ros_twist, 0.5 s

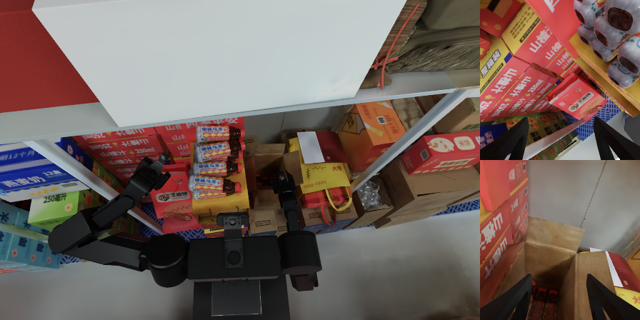R 418 -222 517, 95 7 -31, 13 -97 18, 54. L 339 279 795, 70 -5 -71, -50 -74 -44, 65. Camera -108 -29 1699, 46 0 -89, -4 -100 -2

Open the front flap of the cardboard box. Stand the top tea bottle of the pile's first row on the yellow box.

right_twist: {linear: {x: -0.116, y: 0.008, z: -0.046}, angular: {x: -0.87, y: -0.17, z: 0.62}}
right_gripper: {position: 0.055}
left_twist: {linear: {x: -0.042, y: -0.165, z: -0.021}, angular: {x: 0.41, y: 0.57, z: -0.86}}
left_gripper: {position: 0.067}
